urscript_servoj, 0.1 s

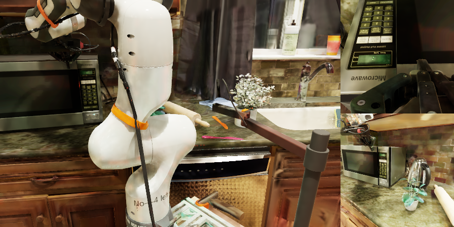R joints -20 -9 15 -115 -16 137 35, 633 -83 290, 48 -27 -84, 50 86 1, 0. Camera -439 325 435, 70 -64 -32, -68 -73 0
servoj([-0.3513, -0.1614, 0.2657, -2.0151, -0.2779, 2.3886, 0.6112])
rq_move(255)

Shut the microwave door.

servoj([-0.3606, -0.1072, 0.2725, -1.9762, -0.3256, 2.4189, 0.6296])
